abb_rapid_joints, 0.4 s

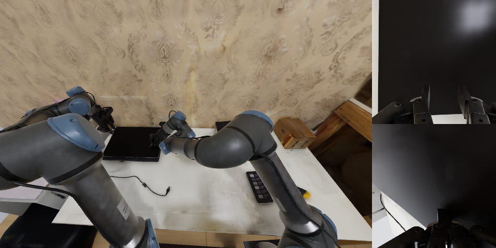R joints -50 -139 -80 -26 133 48, 576 249 60, -21 72 -66, -7 -69 -72, 1. L joints -58 -121 -74 -82 80 125, 657 506 151, -2 -21 -98, -100 6 0, 36. Camera 66 1 753, 72 0 -70, -4 -100 -4
T_ROB_R: MoveAbsJ [-49.8,-139.1,-79.8,-26.1,133.2,48.1], vmax, fine, tool0;
T_ROB_R: g_MoveTo 1.1;
T_ROB_L: MoveAbsJ [-58.1,-120.8,-74.4,-81.8,80.3,125.3], vmax, fine, tool0;
T_ROB_L: g_MoveTo 36.4;

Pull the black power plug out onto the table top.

T_ROB_R: g_MoveTo 1.3;
T_ROB_L: MoveAbsJ [-57.5,-135.9,-53.1,-86.1,83.2,125.5], vmax, fine, tool0;
T_ROB_L: g_MoveTo 36.0;
